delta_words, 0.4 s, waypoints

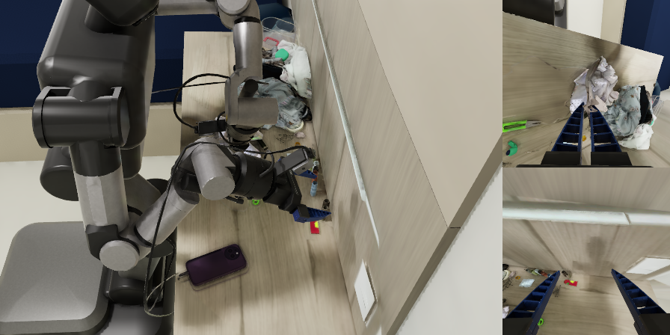R 151 888 657, 82 54 18, 21 1 -98, 102. L -56 1042 979, -20 85 48, -12 -51 85, 10. Camera 1149, 0 77 64, 100 0 0

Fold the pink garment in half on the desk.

L down 10 near 4 tipaway 1 close 10
